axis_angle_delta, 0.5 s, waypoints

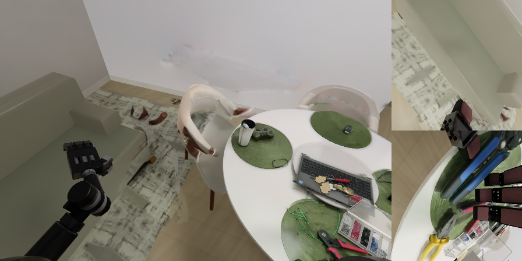R 192 -492 30, 51 60 -62, 79 -61 7, 34, tips -28 90 163, -19 146 172, -34 148 132, -37 163 102. L 607 485 139, 74 -19 -64, -19 -98 8, 122, tips -34 -91 164, 69 -223 214, 66 -250 188, 61 -267 155. Base. Camera 109 0 899, 71 0 -71, 0 -100 1

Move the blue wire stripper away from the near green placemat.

right position: 15.5 10.9 0.5; rotation: -0.03 0.00 -1.00 30.6; gripper: 3.4; thumb: 0.0 0.0 0.0; index: 0.0 0.0 0.0; middle: 0.1 -0.1 0.0; ring: 0.0 0.0 0.0
left position: 0.0 0.0 0.0; thumb: 0.0 0.0 0.0; index: 0.0 0.0 0.0; middle: 0.0 0.0 0.0; ring: -0.1 0.0 0.0
base: 0.0 0.0 0.0
